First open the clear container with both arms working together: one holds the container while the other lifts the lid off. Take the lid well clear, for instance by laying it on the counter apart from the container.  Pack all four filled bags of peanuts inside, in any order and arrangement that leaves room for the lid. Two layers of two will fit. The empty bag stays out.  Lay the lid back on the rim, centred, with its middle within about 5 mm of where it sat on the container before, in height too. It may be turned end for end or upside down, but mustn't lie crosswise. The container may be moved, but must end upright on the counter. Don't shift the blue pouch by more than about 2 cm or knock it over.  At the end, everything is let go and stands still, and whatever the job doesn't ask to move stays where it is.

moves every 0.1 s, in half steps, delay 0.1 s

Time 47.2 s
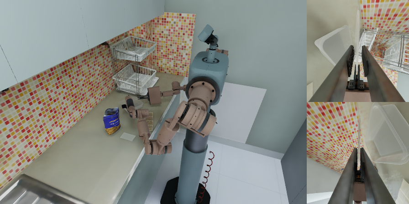C534 R467713579401513492515594470005e616699610 L450711562476534591481406530015e498691422

L500500500500500500494
L500500500500500500495
L500500500500500500495
hold
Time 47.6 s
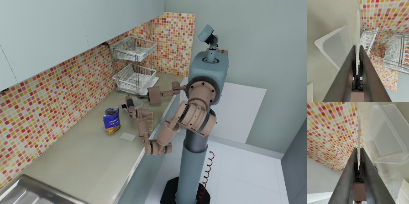C534 R467713579401513492515594470005e616699610 L450711562476534591482406530005e498691422

hold
hold
R499500498500500500540 L500500500502500499505
R500500500500500500540
R500500500497500499530
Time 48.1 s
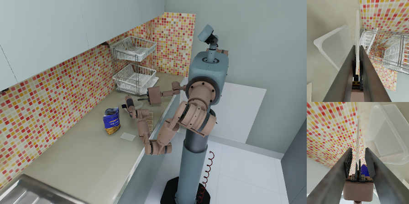C534 R467713579401513492515595471035e616699610 L450711562476533591481406529005e498691422

R500500500499500498512
hold
hold
hold
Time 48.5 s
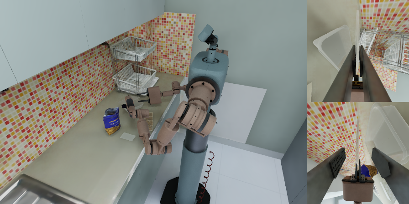C534 R467713580401513493515594471055e616699610 L450711562476533591481406529005e498691422

hold
R506500504
R512502508
R513502510
R511502511
R510502509
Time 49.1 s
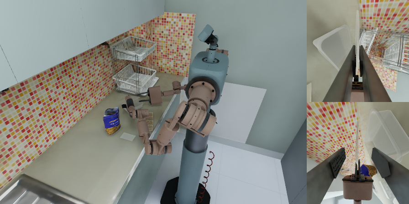C534 R469713581401514492515594471055e618698611 L450711562476533591481406529005e498691422

R509502507e514500497
R509502507
R509502507
R508502503
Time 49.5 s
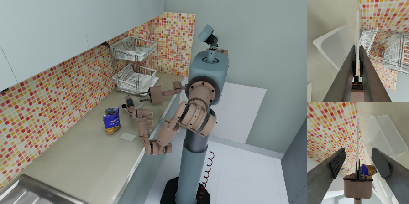C534 R470713582401514492515594471055e620698611 L450711562476533591481406529005e498691422

R506502504
R506502504
R506500504
R506500504
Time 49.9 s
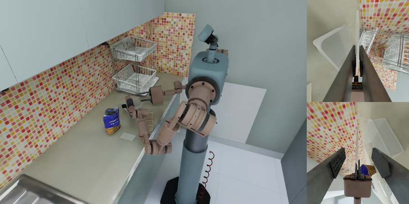C534 R472714583401514492515594471055e621698612 L450711562476533591481406529005e498691422

R503502503
R503502503
R503500503
R504500505
